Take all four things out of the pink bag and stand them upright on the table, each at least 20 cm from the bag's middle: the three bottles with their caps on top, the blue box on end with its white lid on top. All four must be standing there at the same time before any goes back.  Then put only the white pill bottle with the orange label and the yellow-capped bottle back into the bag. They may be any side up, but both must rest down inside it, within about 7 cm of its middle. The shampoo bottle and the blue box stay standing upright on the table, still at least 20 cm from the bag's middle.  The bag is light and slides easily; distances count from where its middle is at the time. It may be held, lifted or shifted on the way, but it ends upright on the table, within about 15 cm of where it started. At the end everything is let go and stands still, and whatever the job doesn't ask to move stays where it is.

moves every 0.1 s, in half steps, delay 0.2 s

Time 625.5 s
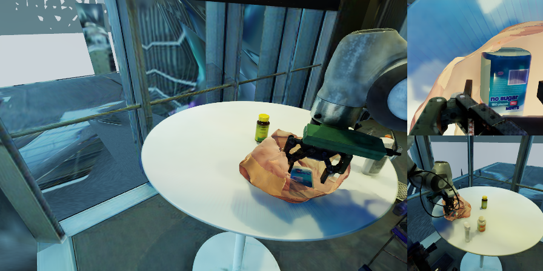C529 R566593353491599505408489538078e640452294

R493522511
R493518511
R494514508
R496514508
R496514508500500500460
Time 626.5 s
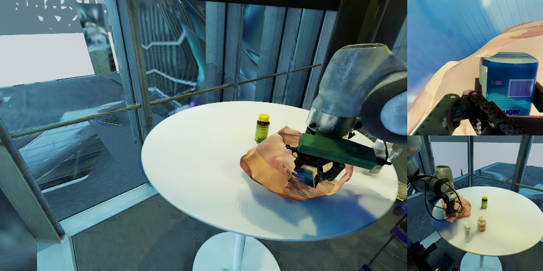C529 R565597354490599505408489538058e638454298

R500504500500500500460
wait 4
R504488501501498502490
R506472505501496504490
R509448508502492508490
R509424510503488510490
R515394500503478510490
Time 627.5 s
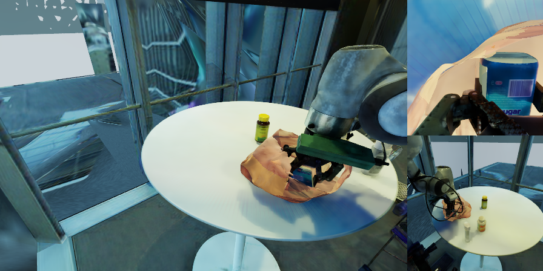C529 R565597355489599505408488537058e639454297

R521372485502468508490
R531362465503458501490
R539360450501450497490
R544370447503446495490
R548384445501446496490
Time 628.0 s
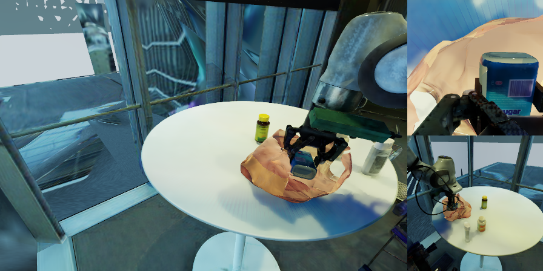C529 R564580356483598502404483520058e643450287

R554400464501446496490
R558414484499444498490
R562434518500448500490
R558448547498454501490
R551462556496460501490
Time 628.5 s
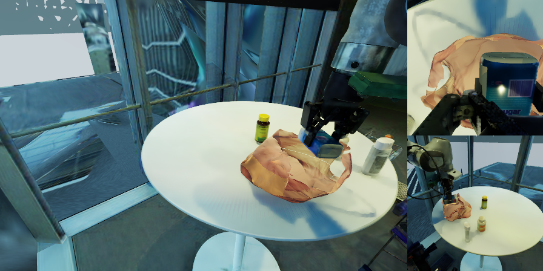C529 R571563353485599499402485487058e648446273

R545472564496460501490
R541482571497458499490
R536488568497460499490
R531496574497460499490
R531502578496458499490
